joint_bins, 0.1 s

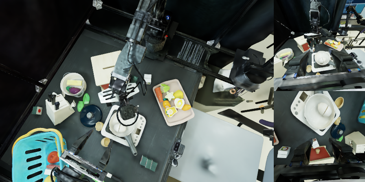R joints -1 2 23 -4 48 -43, 16 -71 102, 6 27 -96, 70 67 23, 59. L joints 0 -18 61 6 -33 -6, -6 74 207, -6 -98 -17, -100 5 4, 69. Camera -108 -1 700, 11 -24 -96, -91 -41 0

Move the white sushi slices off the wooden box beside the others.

127 133 120 127 149 115 205 128 128 128 128 128 128 253
